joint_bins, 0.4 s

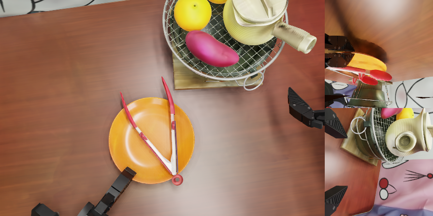R joints 29 -11 -34 -155 -5 68 44, 369 -337 134, 76 23 -60, 29 -96 -1, 108. L joints 60 26 -4 -142 91 16 17, 223 79 38, 61 -58 -54, 40 -37 84, 5. Camera 206 3 920, 18 -3 -98, -15 -99 0

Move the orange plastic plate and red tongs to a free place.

128 128 128 128 128 128 128 255 131 129 131 121 131 128 132 0
